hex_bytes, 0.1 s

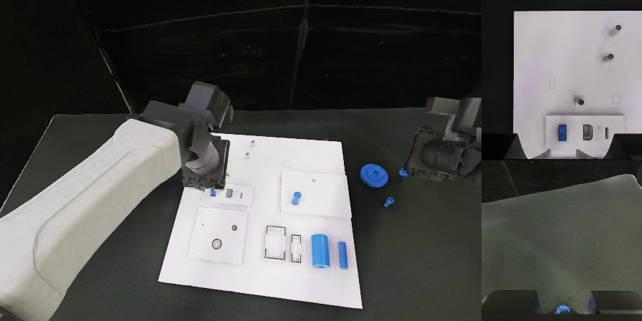R 368 492 304, 18 73 66, 97 -1 -26, 12. L -83 476 252, 5 93 35, 99 0 -12, 30. Camera 533, -3 82 56, 100 4 0

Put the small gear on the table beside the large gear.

7F380180A800800800FFF7FF80182380080080097A
